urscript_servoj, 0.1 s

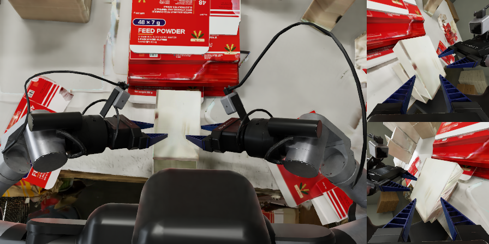R joints -19 -59 13 -143 -85 62 -57, 262 -34 166, 20 79 -57, 49 -59 -64, 66. L joints -8 63 -4 -142 90 59 63, 263 67 166, 22 -79 -58, -46 -60 65, 65. Camera 137 -4 992, 18 1 -98, 3 -100 0
servoj([-0.3256, -1.0236, 0.2201, -2.4892, -1.4774, 1.0785, -0.9930]) # right
rq_move(93) # right
servoj([-0.1409, 1.0984, -0.0711, -2.4859, 1.5666, 1.0237, 1.1060]) # left
rq_move(94) # left

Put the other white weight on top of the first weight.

servoj([-0.3117, -1.0348, 0.2127, -2.4867, -1.4801, 1.0729, -1.0012]) # right
rq_move(98) # right
servoj([-0.1243, 1.1029, -0.0657, -2.4819, 1.5695, 1.0206, 1.1241]) # left
rq_move(97) # left
